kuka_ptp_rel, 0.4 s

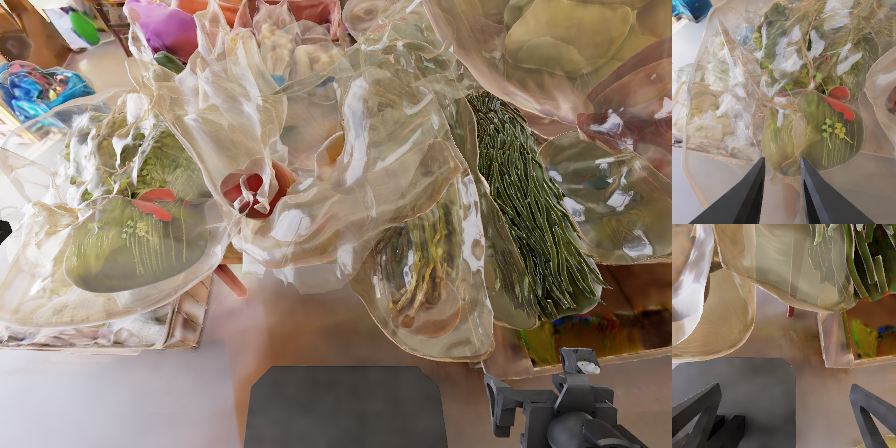R joints 53 8 -6 -129 -11 -1 39, 236 -249 34, 60 0 -80, 0 -100 0, 100. L joints -24 -37 37 129 45 9 -76, 388 445 220, 67 12 -73, 18 -98 0, 28. Torso joints 39. Base. Camera 219 26 533, 50 0 -87, 0 -100 0

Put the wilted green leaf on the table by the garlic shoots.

R: GRIP(99.4)
L: GRIP(29.0)
SET_base({forward 8.9, left -17.8, turn_left 0.00})
